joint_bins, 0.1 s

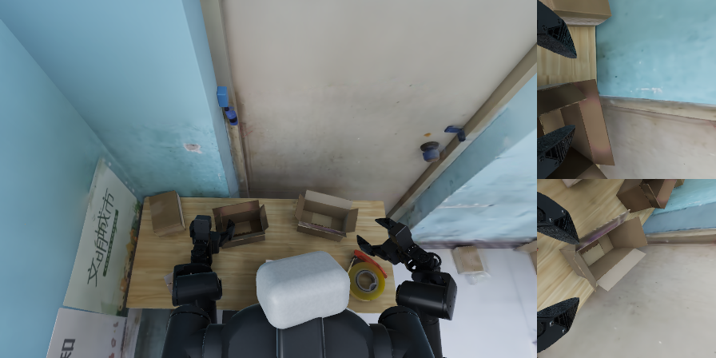R joints 26 -21 -23 -153 11 58 61, 362 -269 220, 65 41 -64, 62 -78 14, 77. L joints 18 0 4 -148 -10 72 -17, 419 248 158, 80 -6 -60, -8 -100 -1, 92. Camera 20 49 1310, 43 1 -90, 0 -100 -1

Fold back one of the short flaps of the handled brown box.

129 120 132 130 128 119 132 197 132 128 131 136 131 116 129 255
